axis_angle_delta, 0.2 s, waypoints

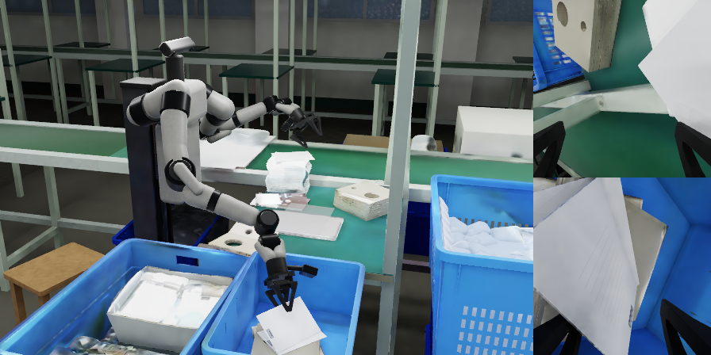R 529 -430 -29, 40 -51 -76, 46 -60 65, 59. L 353 408 196, 64 -24 -73, -70 21 -68, 88. Camera 934 -1643 812, -33 88 -34, 94 35 0

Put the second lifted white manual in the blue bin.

right position: 0.0 0.5 -2.1; rotation: 0.80 0.59 0.01 11.0; gripper: 6.0
left position: 5.4 -0.4 -0.9; rotation: 0.32 0.47 0.83 5.4; gripper: 9.0
